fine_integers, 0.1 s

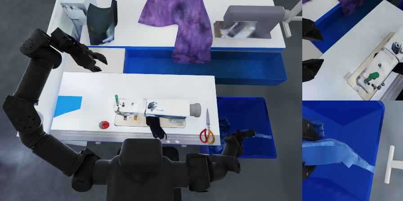R 230 -777 -208, 18 -59 -79, -97 -26 -4, 37. L 516 215 437, 17 -33 -93, -61 70 -36, 39. Camera 68 -50 1209, 31 1 -95, 0 -100 -1
23025,-77730,-20823,21040,-16394,7530,3687,51647,21507,43727,-10429,28531,-5796,3917

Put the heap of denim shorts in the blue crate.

23038,-77654,-20917,21072,-16396,7525,7590,51673,21504,43703,-10440,28525,-5790,3993
